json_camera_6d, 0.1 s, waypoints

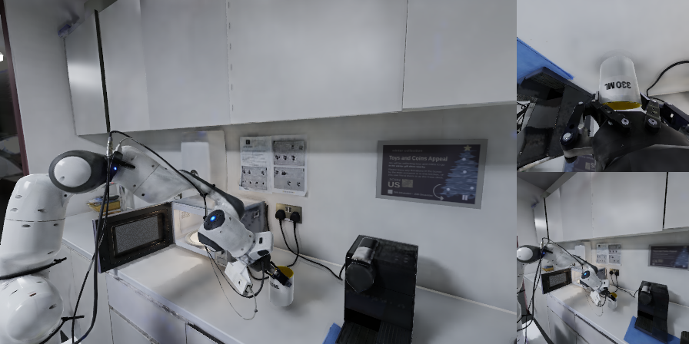R 80 359 822, 60 68 43, -49 -11 86, 82. Camera 574, -2 -99 -13
{"arm": {"position": [0.080, 0.359, 0.822], "rotation": [-0.630, 0.729, -0.267, -0.491, -0.108, 0.864], "gripper": 0.082}}

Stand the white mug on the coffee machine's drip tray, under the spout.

{"arm": {"position": [0.077, 0.354, 0.819], "rotation": [-0.627, 0.733, -0.263, -0.491, -0.109, 0.864], "gripper": 0.041}}
